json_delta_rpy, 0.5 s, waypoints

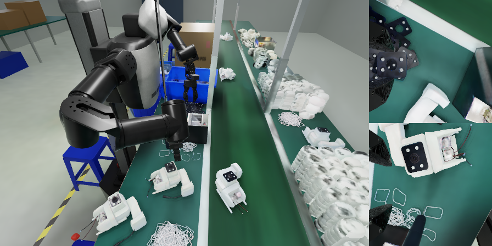R 230 -257 168, -5 31 -95, -31 90 31, 64. L 244 303 106, 8 -31 -95, -91 -41 6, 44. Camera 347 -840 819, -10 78 -62, 99 13 0

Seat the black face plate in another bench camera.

{"right": {"position": {"x": 39.5, "y": 80.9, "z": 50.3}, "rotation": {"roll": 25.8, "pitch": 18.0, "yaw": -11.6}, "grip": 0.70}, "left": {"position": {"x": 16.1, "y": -84.1, "z": 89.3}, "rotation": {"roll": -30.1, "pitch": 1.2, "yaw": 6.5}, "grip": 0.41}}
